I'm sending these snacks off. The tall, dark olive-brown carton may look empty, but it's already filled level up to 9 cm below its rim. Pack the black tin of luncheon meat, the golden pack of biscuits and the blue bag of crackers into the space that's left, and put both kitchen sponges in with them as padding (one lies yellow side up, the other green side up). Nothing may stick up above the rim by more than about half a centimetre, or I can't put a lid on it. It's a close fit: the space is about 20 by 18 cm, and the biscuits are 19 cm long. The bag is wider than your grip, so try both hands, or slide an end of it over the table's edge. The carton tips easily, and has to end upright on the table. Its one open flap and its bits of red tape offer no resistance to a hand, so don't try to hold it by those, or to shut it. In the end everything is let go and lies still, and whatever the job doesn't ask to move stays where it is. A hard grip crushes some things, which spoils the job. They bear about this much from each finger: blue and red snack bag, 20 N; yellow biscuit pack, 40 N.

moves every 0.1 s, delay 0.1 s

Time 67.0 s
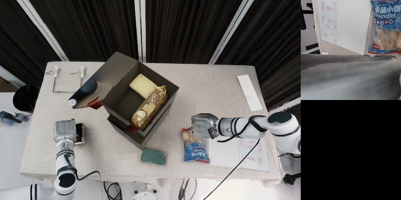C568 R564672288558582500418558502085e580556240 L417703286501600497480503598088e395625226

hold
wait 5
L500490500
L500480500
L498468506498502499490
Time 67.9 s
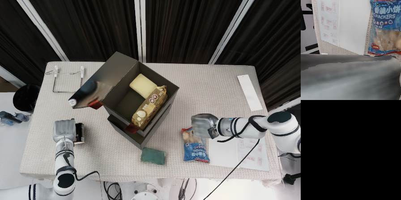C568 R565672288558582500418558502085e580556241 L417699287501600497480503598088e394620226

L496461510496504498490
L496450514495507498490
L498445511493509497490
L501441506491510497490
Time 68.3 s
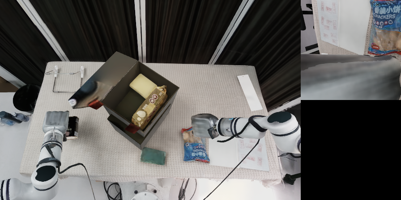C568 R565672288558582500418558502085e580556241 L416679291502599489490511599088e390598226

L504442500490510497490
L511441493490511497490
L514441488491511497490
L522443489495511497490
